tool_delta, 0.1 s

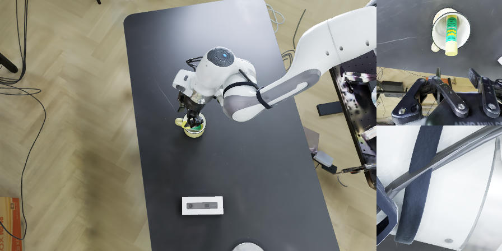R -22 995 332, -31 93 -18, 39 -5 -92, 55. Camera 1174, -1 96 29, 100 1 0

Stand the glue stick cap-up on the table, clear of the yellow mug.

R519510521510509515505
